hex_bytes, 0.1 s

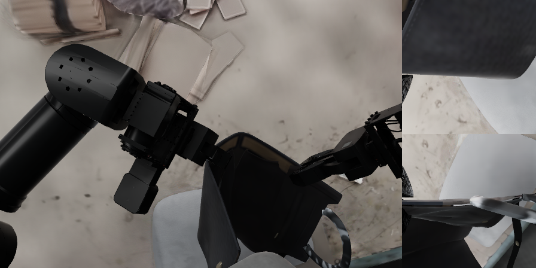R 167 866 224, -62 78 -8, -56 -51 -65, 7. L 29 841 251, 37 93 5, -79 29 54, 15. Camera 1103, 0 94 33, 100 0 0

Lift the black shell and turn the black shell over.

7C080E7FA78481083DFFF7DF81F7C57F787E7E4FFF
